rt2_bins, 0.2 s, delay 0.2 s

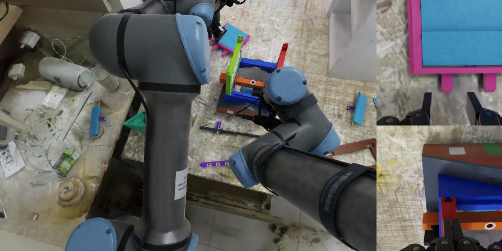R 512 -75 177, 42 -3 -90, 8 100 0, 2. L 817 180 76, 7 -4 -100, -50 -87 0, 34. Camera 91 7 885, 36 21 -91, 23 -96 -13

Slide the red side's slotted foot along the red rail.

0 130 128 128 128 128 128 249 128 128 128 128 128 128 156
